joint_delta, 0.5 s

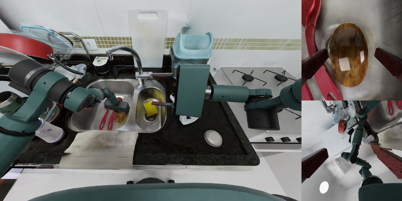R joints 60 108 87 119 113 90 -37, 446 -22 274, 21 97 -12, -51 0 -86, 85. L joints -35 120 114 -80 -58 -38 -140, 637 211 -156, 17 -3 -98, -22 -97 -1, 83. Base. Head 0 52. Camera 212 -1 512, 62 -1 -78, -2 -100 0

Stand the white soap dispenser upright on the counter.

R500500500500500500500501 L461506492474501487504499 B500500500 E500500
